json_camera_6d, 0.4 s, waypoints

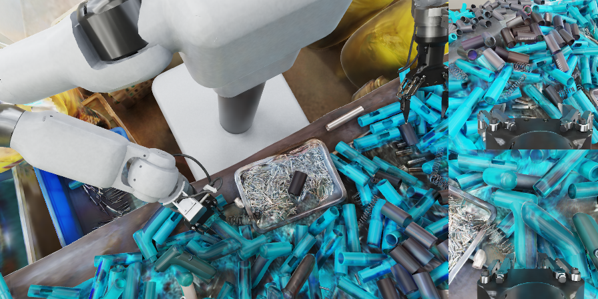R -11 198 928, 44 50 75, -64 76 -13, 35. L 465 -74 843, 14 89 42, -98 18 -6, 88. Camera 973, 0 -16 -99
{"right": {"position": [-0.011, 0.198, 0.928], "rotation": [0.631, 0.426, -0.649, -0.643, 0.755, -0.129], "gripper": 0.035}, "left": {"position": [0.465, -0.074, 0.843], "rotation": [0.134, 0.408, -0.903, -0.981, 0.183, -0.063], "gripper": 0.088}}

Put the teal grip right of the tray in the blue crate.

{"right": {"position": [-0.011, 0.193, 0.922], "rotation": [0.674, 0.368, -0.641, -0.574, 0.807, -0.140], "gripper": 0.000}, "left": {"position": [0.465, -0.074, 0.843], "rotation": [0.134, 0.408, -0.903, -0.981, 0.183, -0.063], "gripper": 0.088}}
